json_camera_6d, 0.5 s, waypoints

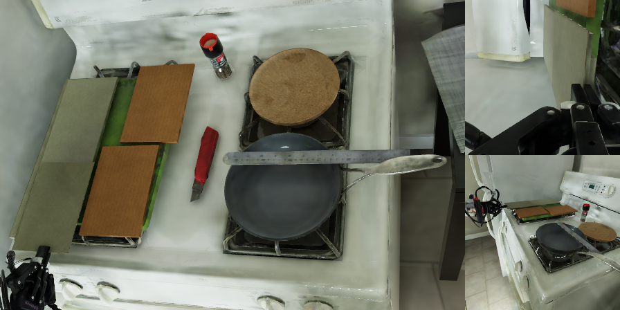R -358 185 1010, 13 -86 50, 27 52 81, 4. Camera 901, -28 -47 -84
{"arm": {"position": [-0.358, 0.185, 1.010], "rotation": [0.954, -0.030, -0.297, 0.269, 0.516, 0.813], "gripper": 0.004}}

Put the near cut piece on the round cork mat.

{"arm": {"position": [-0.357, 0.185, 1.011], "rotation": [0.953, -0.033, -0.300, 0.272, 0.524, 0.807], "gripper": 0.022}}
